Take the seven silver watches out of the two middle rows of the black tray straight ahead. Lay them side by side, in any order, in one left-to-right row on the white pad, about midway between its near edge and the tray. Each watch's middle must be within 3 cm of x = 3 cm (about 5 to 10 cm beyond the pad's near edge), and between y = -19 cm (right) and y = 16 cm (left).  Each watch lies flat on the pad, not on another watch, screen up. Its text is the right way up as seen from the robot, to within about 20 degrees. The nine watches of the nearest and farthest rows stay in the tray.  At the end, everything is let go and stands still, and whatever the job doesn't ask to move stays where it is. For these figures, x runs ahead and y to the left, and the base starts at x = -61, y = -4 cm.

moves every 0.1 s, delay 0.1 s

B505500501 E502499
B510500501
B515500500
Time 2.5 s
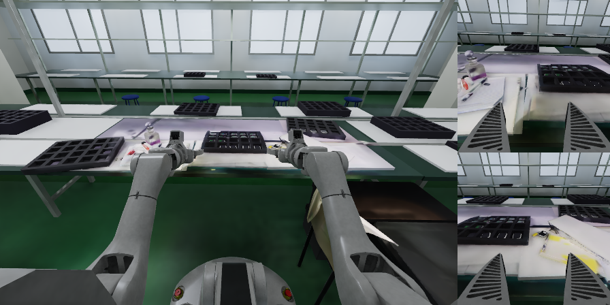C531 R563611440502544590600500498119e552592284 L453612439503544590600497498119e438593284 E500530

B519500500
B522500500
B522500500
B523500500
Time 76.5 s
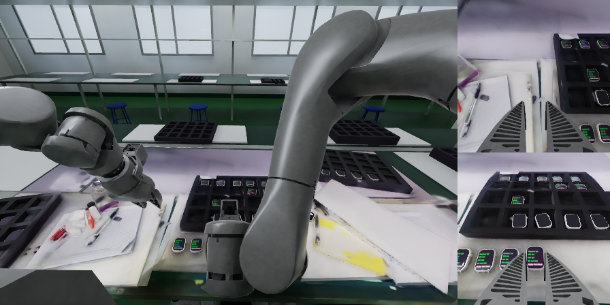C530 R503632341501582558600500499035e549512329 L441609357500591541600500500039e385492273 E500530

R500505499
R500501500500500501514
R500501501500500501505
hold
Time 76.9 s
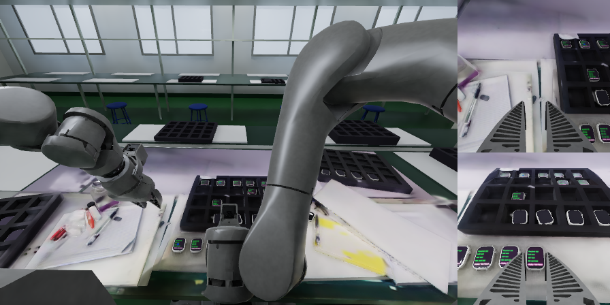C530 R502633341500582557600500499043e549514329 L441609357500591541600500500039e385492273 E500530

hold
hold
hold
hold
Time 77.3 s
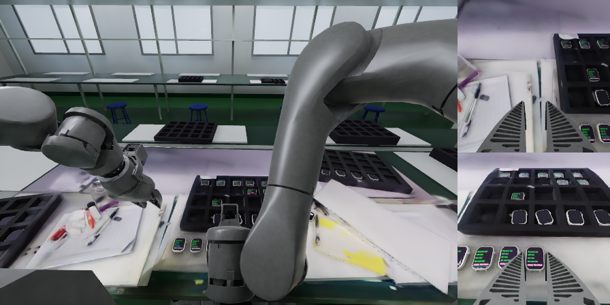C530 R503634341500582558600501499040e550513329 L441609357500591541600500500039e385492273 E500530

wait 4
R500489499
R500478500
R498467514498499500500
R498463526496498500500
R495476547494496501537
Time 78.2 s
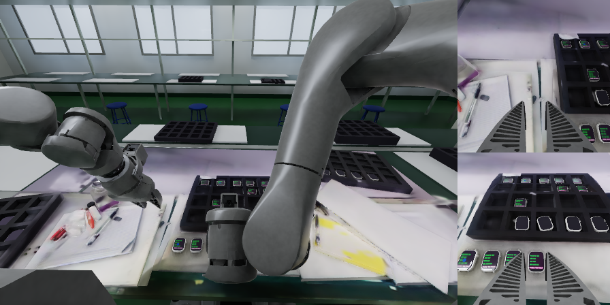C530 R501624344498584555600501501040e559506329 L441609357500591541600500500039e385492273 E500530

R493492560492495502537
R494499566491495502520
R495500566491495501500
R496502558492496501500
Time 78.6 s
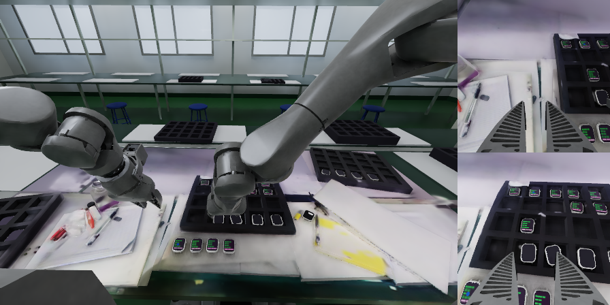C530 R497623368492589544599504510075e575502328 L441609357500591541600500500039e385492273 E500530

R495505550492496502500e512525503
R496512527494497501500e507530504
R502519510
R500513499
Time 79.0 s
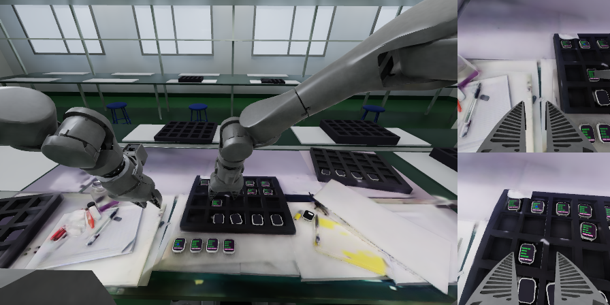C530 R496626382489592537599506512075e579507329 L441609357500591541600500500039e385492273 E500530

R498504498
R499501498
hold
hold
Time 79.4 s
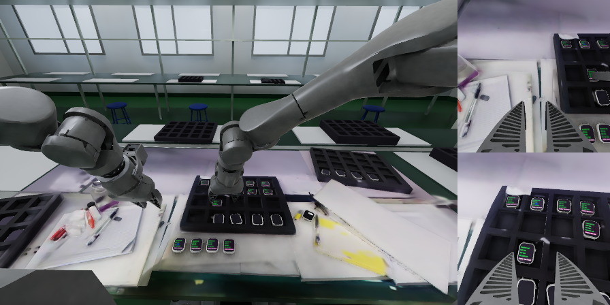C530 R496627382489592537599506513075e579509329 L441609357500591541600500500039e385492273 E500530

hold
hold
R500500503
R501500507
R501503505
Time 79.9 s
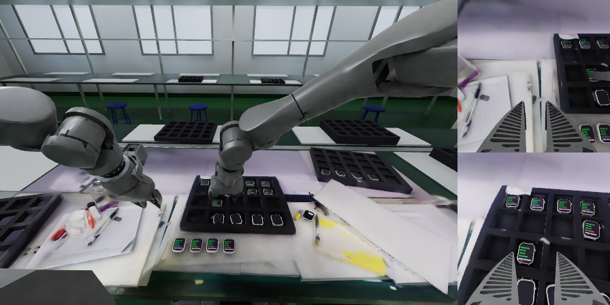C530 R496627383489592537599506513075e579510329 L441609357500591541600500500039e385492273 E500530

R500507502
R500509500e500512501
R499509500e500513501
R499508499
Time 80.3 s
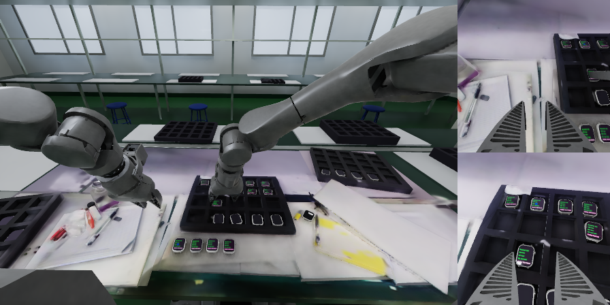C530 R496630383489592537599506514075e579512329 L441609357500591541600500500039e385492273 E500530

R499507500
R499503502
R499502502
R500501502
